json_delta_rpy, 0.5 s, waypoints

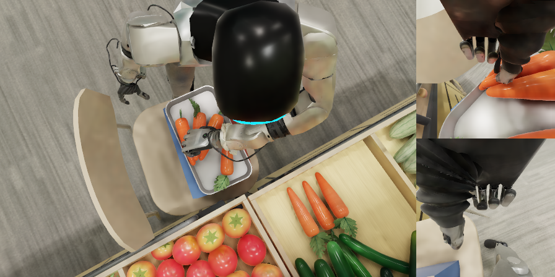R -47 -275 145, 30 55 -78, -1 82 57, 72, tips -17 -65 142, -16 -158 135, 5 -90 98, 16 -93 90, 31 -98 80. L 147 -89 248, 28 -4 -96, -20 -98 -1, 9, tips -10 95 133, -13 118 129, -3 95 93, 11 100 86, 25 101 78. Camera 230 -67 1159, -11 1 -99, 10 100 0

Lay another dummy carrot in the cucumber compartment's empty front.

{"right": {"position": {"x": -0.1, "y": -0.2, "z": 0.1}}, "left": {"position": {"x": 0.4, "y": 2.7, "z": 31.0}, "rotation": {"roll": 0.4, "pitch": 0.4, "yaw": 0.1}, "grip": 0.15, "thumb": {"thumb_x": 0.0, "thumb_y": -0.1, "thumb_z": 0.0}, "index": {"index_x": 0.0, "index_y": 0.1, "index_z": 0.0}, "middle": {"middle_x": 0.0, "middle_y": 0.0, "middle_z": -0.1}}}
